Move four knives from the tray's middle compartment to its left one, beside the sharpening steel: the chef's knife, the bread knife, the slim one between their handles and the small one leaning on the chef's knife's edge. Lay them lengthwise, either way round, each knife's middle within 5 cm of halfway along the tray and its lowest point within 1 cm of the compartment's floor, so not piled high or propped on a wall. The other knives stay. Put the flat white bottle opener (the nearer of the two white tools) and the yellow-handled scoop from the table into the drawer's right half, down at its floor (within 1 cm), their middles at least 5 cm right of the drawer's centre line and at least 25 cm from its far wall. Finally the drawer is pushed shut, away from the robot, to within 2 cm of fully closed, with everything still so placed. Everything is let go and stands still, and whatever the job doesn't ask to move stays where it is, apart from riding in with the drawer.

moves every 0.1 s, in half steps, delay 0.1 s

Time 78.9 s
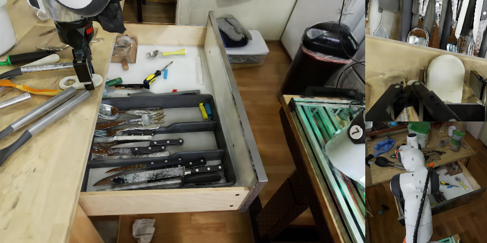C549 R450603370500600499525499403063e562500351

R494504500
R497502500
hold
hold
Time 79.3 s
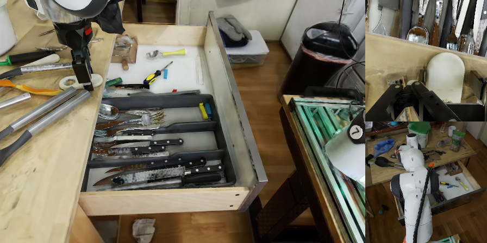C549 R449604369500600499527499404063e562501351

R501500504
hold
hold
hold
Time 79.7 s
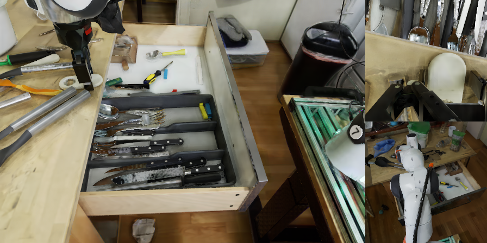C549 R449604370501600500527500404063e562501351

hold
hold
R500500497499502501460
R500500497499502501460
R500500497499502501460
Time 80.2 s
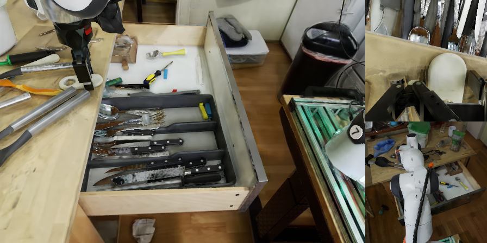C549 R449604370500600500527500404051e562501350

R501502499499502501460
R503502500499502499460
R501502499499502499460
R501502499499502499460
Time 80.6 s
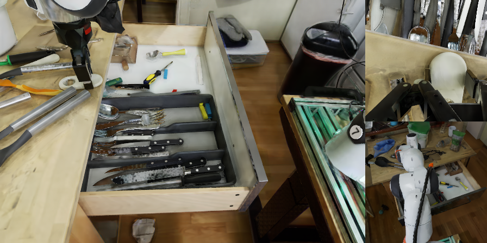C549 R449603370500600500527500404049e562501350

hold
hold
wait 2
R501490499
R501478499
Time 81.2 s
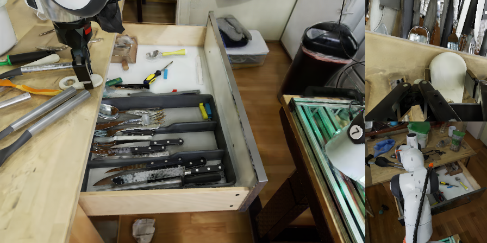C549 R450603370501600499527499404049e562501350

R507444507
R509410513
R547410547500504503490
R584420578500506503490
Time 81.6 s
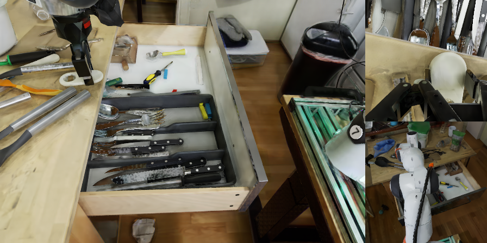C549 R450597372502600500526499403049e564499351

R621450606500508500490
R647474619499508499490
R655488618500506500490
R655496613500506503490
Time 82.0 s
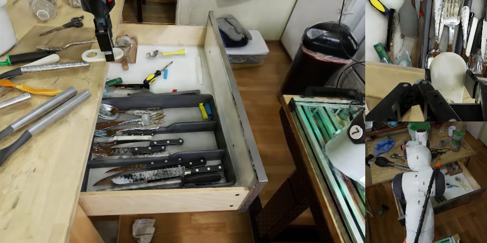C549 R467593391505600500519499402049e572491355

R651508605500506503490
R648518600500504503490
R640538597501504504490
R633556592501504504490
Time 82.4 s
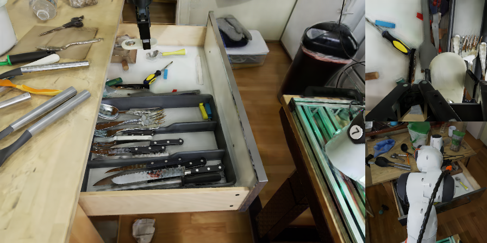C549 R488597410507600499513498401049e580485359

R622578586501506504490
R615592582501506504490
R602604577503504503490
R592614575503504503490
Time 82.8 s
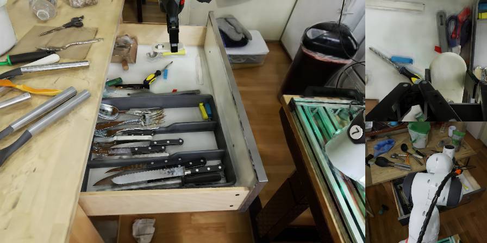C549 R507611425509600498507498400049e583485364

R570624563
R553630554503498506490
R527630532503496506490
R508626517503494506490
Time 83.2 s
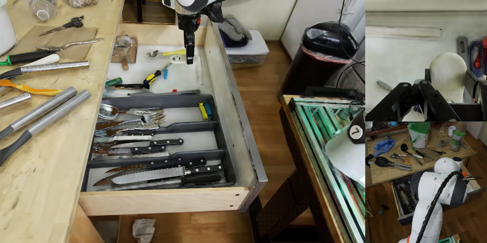C549 R519630434510600498504498400049e580491371

R493604504503494506490
R484582501503494506490
R477558502501494507490
R476542503503494509490
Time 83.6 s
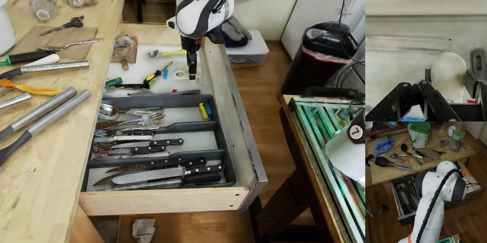C549 R521646434511599499504498400049e574499375

R477530505503494509490
R479526504501494507490
R481516504501494507490
R480508502500494508490
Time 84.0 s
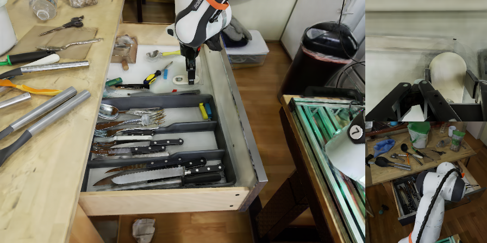C549 R521650434511599499504499400049e572501376

R480502502500494508490
R482500501500496508490
R483500502501496507490
R484500501501496507490
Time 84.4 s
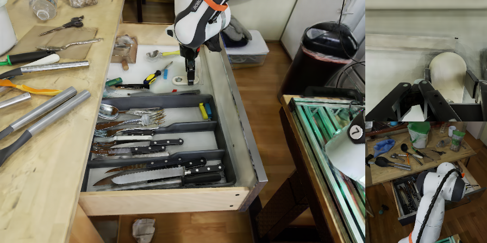C549 R520650434510600499505499400049e572502377

R487500501501496507490
R492500500
hold
hold
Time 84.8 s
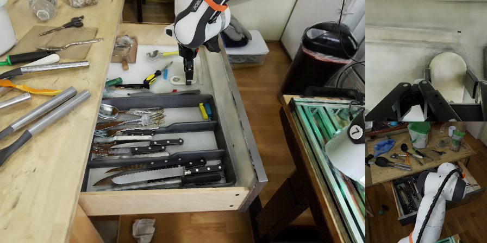C549 R518651435507600500506499400049e572502377

hold
R503498497
R503498497
R503498497
R503498497
R503498497
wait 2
R501496499
R500496500
R500496500
R500496500
R500496500
R500496500
R500496500
R501496499500500500514
